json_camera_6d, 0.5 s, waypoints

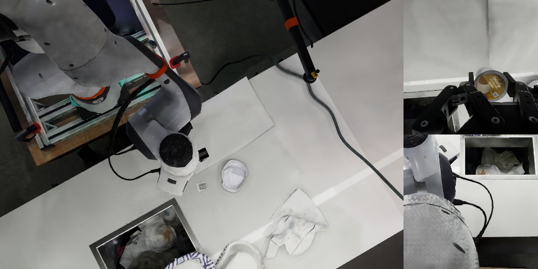R -48 89 1185, 1 17 99, 91 -41 6, 49. Camera 1265, 0 -13 -99
{"arm": {"position": [-0.048, 0.089, 1.185], "rotation": [-0.411, -0.898, 0.155, 0.912, -0.407, 0.058], "gripper": 0.049}}

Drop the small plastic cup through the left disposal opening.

{"arm": {"position": [-0.139, 0.283, 1.159], "rotation": [-0.433, -0.894, 0.119, 0.902, -0.430, 0.053], "gripper": 0.010}}
